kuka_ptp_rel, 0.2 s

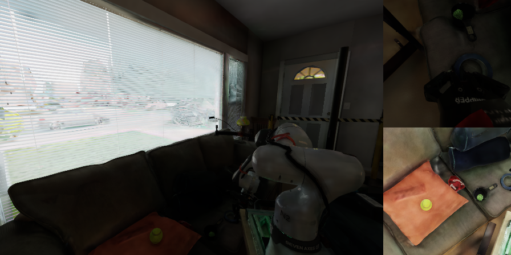R joints -106 81 18 -84 0 138 39, 85 -507 26, 36 37 -86, 66 -75 -4, 20. Camera 245 458 833, 15 -97 -17, -99 -15 -1

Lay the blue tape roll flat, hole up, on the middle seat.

PTP_REL {A1 0.00, A2 0.05, A3 -0.04, A4 0.03, A5 0.04, A6 0.05, A7 -0.08}
GRIP(0.6)
